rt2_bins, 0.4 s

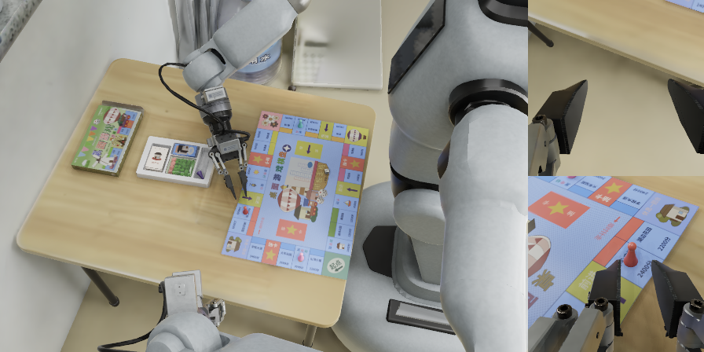R 385 68 38, -44 74 -51, 86 52 0, 24. L 391 370 143, 17 -47 -87, -94 -34 0, 62. Camera 198 638 1101, 11 -50 -86, -98 -21 -1

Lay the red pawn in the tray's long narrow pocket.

0 128 129 128 128 128 128 192 128 128 128 128 128 128 96
